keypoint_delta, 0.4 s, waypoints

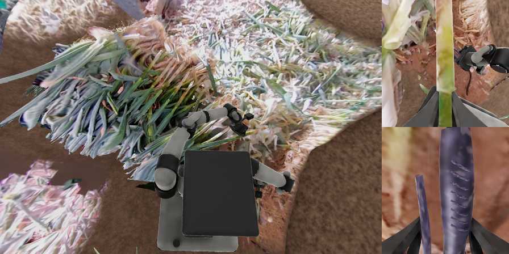R 463 1523 326, -1 100 1, -100 -1 10, 47. L 323 1144 545, 49 85 -20, 47 -45 -76, 12. Camera 1558, 0 89 46, 100 0 0

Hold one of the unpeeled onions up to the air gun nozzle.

R502502493457499500546500491 L500499499499502501503498494
